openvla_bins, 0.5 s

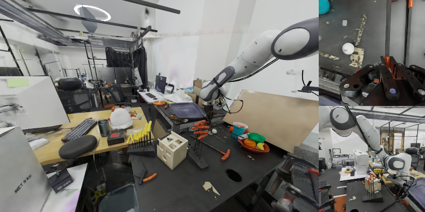R 415 145 836, 14 97 22, -78 24 -58, 12. Camera 564, 1 -94 -35

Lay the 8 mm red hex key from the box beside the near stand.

135 167 145 128 129 127 1
